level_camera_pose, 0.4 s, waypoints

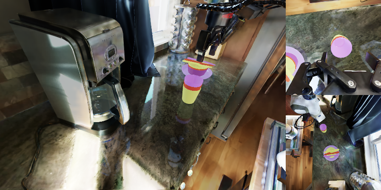R 239 201 493, 0 100 0, -73 0 -68, 87. Camera 420, 1 61 79, 100 -2 0
R560550373500600500427500432087

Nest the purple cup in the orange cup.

R561551372500600500426500432088
